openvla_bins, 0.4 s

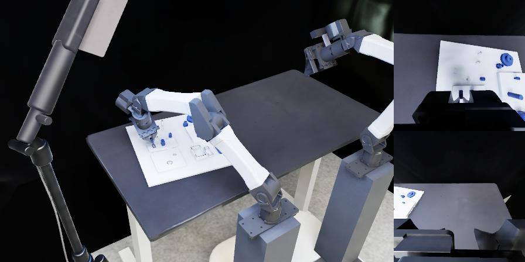R 472 -238 1446, -41 15 90, 84 -32 44, 74. L -175 35 1375, -1 33 95, 89 -43 16, 7. Camera 886, 0 -81 -58

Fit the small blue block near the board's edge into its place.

128 128 128 128 128 128 255 131 134 128 128 128 127 0
